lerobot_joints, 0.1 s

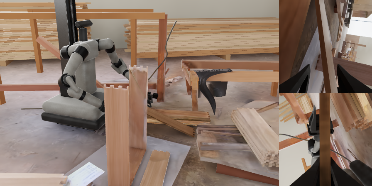R joints -12 57 -49 -101 129 36 -17, 353 -40 200, 33 93 -18, -37 -5 -93, 12. L joints -3 48 -31 -95 120 20 -8, 469 125 155, 67 -66 -33, 27 -19 94, 41. Camera 1016 -1583 901, -33 88 -34, 94 35 0
{"right_j1.pos": -11.6, "right_j2.pos": 57.2, "right_j3.pos": -48.7, "right_j4.pos": -101.0, "right_j5.pos": 129.1, "right_j6.pos": 36.0, "right_j7.pos": -17.1, "right_grip.pos": 13, "left_j1.pos": -3.1, "left_j2.pos": 47.8, "left_j3.pos": -30.7, "left_j4.pos": -95.4, "left_j5.pos": 119.9, "left_j6.pos": 20.3, "left_j7.pos": -8.0, "left_grip.pos": 46}

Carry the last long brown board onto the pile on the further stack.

{"right_j1.pos": -10.6, "right_j2.pos": 57.2, "right_j3.pos": -47.3, "right_j4.pos": -101.7, "right_j5.pos": 128.8, "right_j6.pos": 36.0, "right_j7.pos": -16.8, "right_grip.pos": 0, "left_j1.pos": -2.0, "left_j2.pos": 43.3, "left_j3.pos": -30.3, "left_j4.pos": -92.7, "left_j5.pos": 128.1, "left_j6.pos": 22.3, "left_j7.pos": -6.9, "left_grip.pos": 47}
